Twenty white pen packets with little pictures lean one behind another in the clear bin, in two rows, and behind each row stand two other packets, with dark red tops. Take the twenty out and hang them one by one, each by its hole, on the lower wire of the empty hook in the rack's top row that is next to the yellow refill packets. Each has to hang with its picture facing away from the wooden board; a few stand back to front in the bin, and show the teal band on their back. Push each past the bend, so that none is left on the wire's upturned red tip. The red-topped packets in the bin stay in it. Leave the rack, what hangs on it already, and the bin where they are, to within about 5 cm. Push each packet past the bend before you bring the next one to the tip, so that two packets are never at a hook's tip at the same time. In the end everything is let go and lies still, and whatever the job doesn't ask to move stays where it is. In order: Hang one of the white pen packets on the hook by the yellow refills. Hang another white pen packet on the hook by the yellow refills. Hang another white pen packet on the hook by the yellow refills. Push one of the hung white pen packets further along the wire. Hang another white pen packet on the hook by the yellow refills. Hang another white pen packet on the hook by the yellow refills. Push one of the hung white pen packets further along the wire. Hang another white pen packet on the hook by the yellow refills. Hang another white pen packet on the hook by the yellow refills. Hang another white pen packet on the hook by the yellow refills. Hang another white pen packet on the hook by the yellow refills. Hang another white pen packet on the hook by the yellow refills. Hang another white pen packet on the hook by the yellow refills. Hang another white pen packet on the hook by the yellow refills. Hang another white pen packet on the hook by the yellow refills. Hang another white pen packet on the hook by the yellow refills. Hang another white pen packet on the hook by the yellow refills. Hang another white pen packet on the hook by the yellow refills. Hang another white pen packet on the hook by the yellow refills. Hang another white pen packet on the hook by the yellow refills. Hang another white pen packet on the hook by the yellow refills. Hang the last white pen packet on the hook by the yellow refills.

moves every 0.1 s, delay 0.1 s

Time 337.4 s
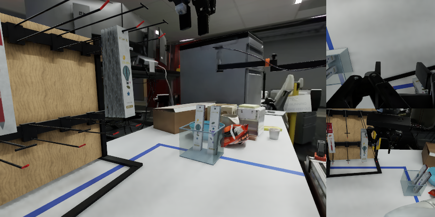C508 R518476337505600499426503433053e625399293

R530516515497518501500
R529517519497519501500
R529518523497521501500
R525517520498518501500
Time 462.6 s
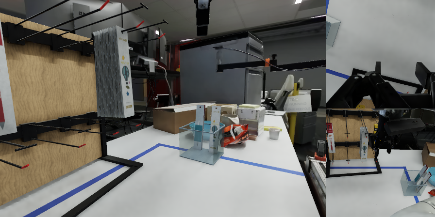C508 R522477335498600501483500401053e637405298

R542519524500483504500
R537519528500483503500
R533519531500484503500
R529519533500484504500
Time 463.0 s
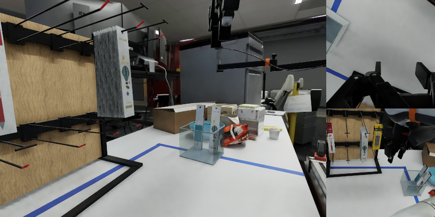C508 R532481345496600499500499400053e645410298

R522519536500484504500
R516519539501484505500
R510519540501484505500
R505519542501484505500
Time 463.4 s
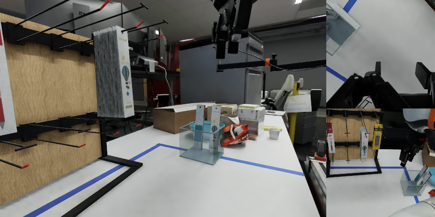C508 R539486357494600498517499401053e648412300

R501519544500484504500
R498518545500484503500
R494515547500484503500
R490513549500484502500
